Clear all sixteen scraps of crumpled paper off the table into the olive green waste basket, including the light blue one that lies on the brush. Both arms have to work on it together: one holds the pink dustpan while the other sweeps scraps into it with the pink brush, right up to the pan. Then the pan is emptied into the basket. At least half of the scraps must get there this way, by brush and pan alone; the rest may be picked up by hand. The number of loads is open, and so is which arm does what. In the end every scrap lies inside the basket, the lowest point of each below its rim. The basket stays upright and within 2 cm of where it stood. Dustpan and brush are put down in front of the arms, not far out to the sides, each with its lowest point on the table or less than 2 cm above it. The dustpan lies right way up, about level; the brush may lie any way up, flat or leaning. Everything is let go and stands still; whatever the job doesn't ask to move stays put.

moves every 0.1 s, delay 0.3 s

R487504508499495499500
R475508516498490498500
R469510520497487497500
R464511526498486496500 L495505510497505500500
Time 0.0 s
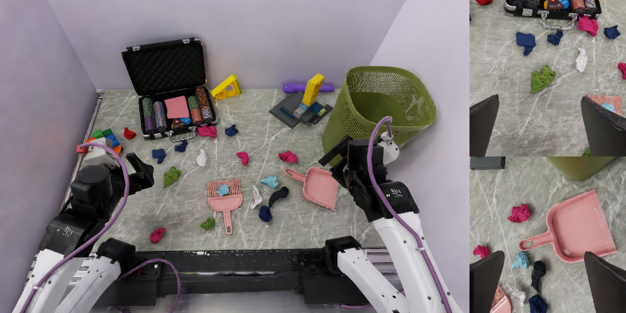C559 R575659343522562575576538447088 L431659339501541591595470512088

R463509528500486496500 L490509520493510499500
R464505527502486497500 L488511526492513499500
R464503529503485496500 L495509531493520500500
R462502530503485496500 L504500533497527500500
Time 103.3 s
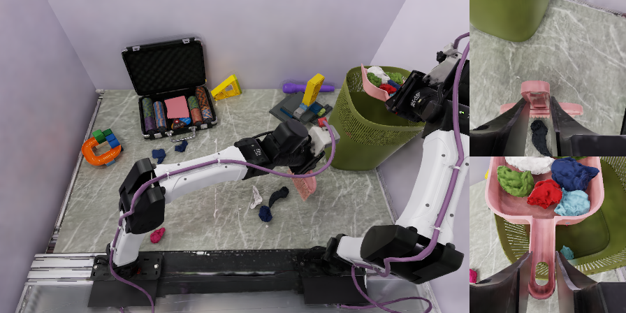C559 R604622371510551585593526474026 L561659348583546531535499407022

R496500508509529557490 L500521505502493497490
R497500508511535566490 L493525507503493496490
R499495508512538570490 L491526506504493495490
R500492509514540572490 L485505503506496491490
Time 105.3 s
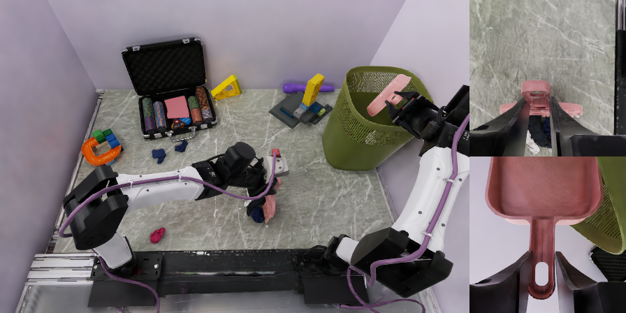C559 R605622372510548587448577463026 L532676335588546511514498401022

L461497496503511498490
L460498496504513498490
L466498496504512498490
L463498496504513497490
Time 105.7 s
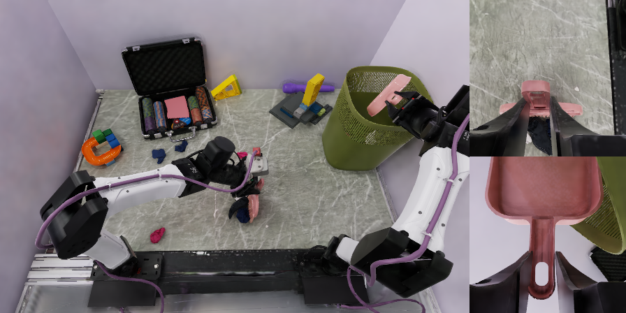C559 R605622372510548587448577463026 L521675334589546503505497400022

L461498495504514497490
L465500494503513497490
L461501496503513498490
L460501494503515498490
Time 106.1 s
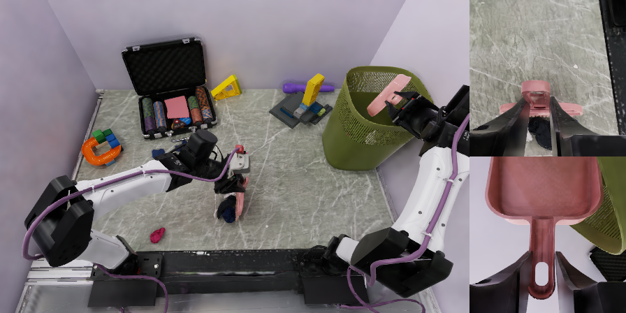C559 R605622372510548587449578463026 L508675335589545494495497400022

L465501494502514498490
L480482495503510498490
L496468492502508498490
L506455491502506497490
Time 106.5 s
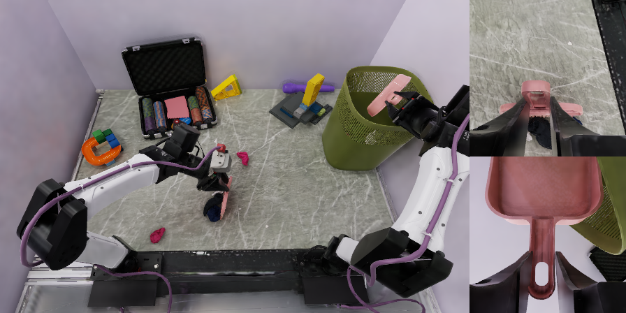C559 R605622372510548587449578463026 L496675336588546487487498401022

L507461492502504497490
L491468494501501498490
L476474497500499500490
L469476501500498500490
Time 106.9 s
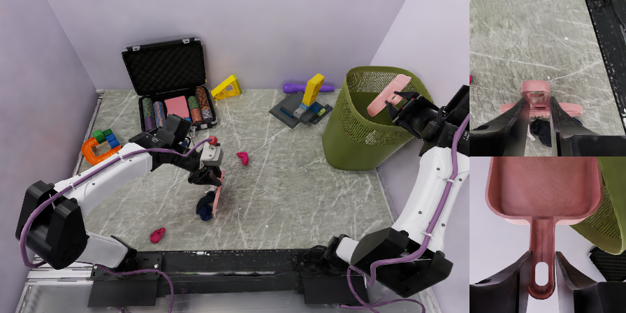C559 R605622372510548587449578463026 L495666337588545484483500402022

L461480505501497500490
L460486503501498500490
L461491500501499500490
L473494497
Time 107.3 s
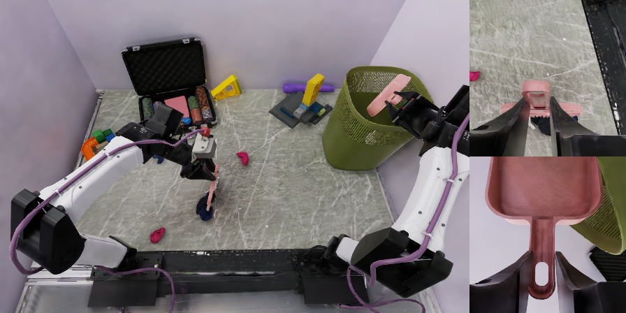C559 R605622372510548587449578463026 L489660337588546487485499401022

L479494496501501499490
L483495496
L483494499501501498490
L484495501502500498490
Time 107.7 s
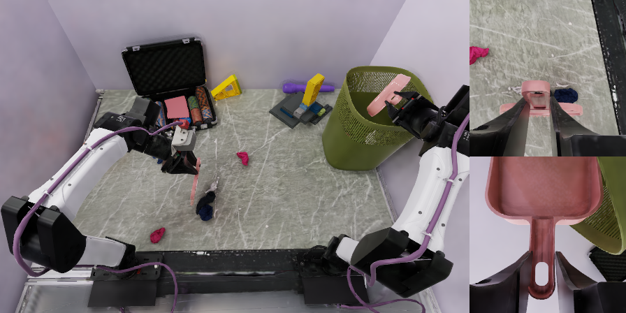C559 R605622372510548587449578463026 L476658340587549491491498400022

L488497501
L491499500
L492498501500501498490
L493499502
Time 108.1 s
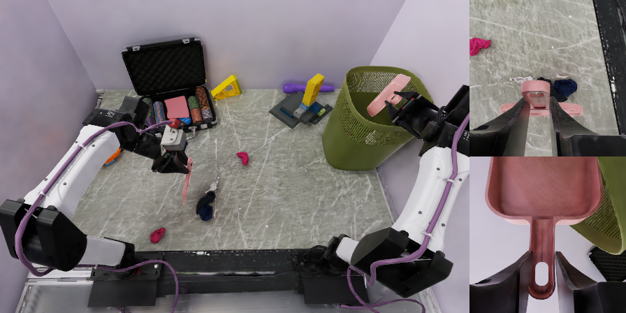C559 R605622372510548587449578463026 L471656340587549493492500400022

L493500502499500498490
L495500502
L497500501
hold
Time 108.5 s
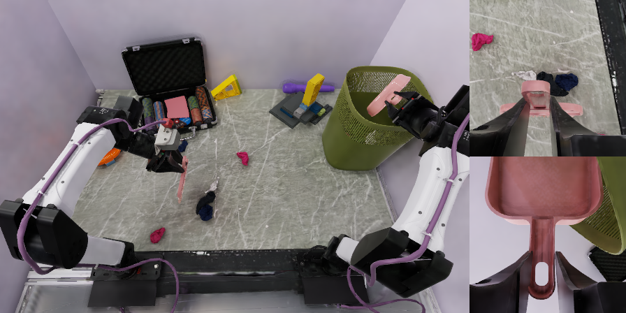C559 R605622372510548587449578463026 L468655340587550494492501400022

hold
L502500502
L502500502
L502500502
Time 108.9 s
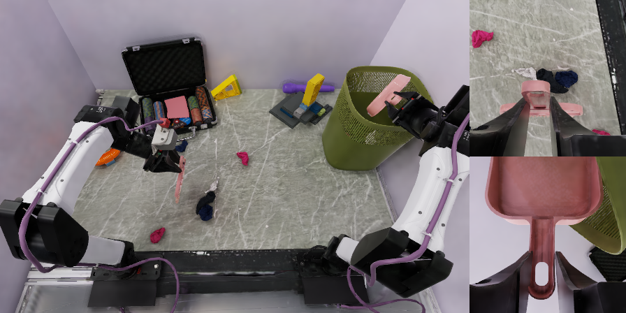C559 R605622372510548587449578463026 L467655340586550494492501400022

hold
hold
hold
hold
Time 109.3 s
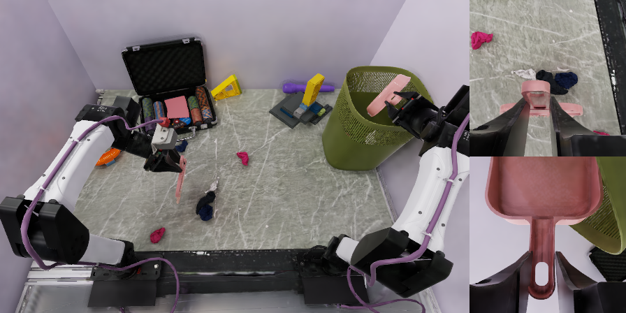C559 R605622372510548587449578463026 L467656340587549493491501400022

hold
hold
R500499500498489480490 L500501498500497501490
R500499500495478460490 L501502496500495502490
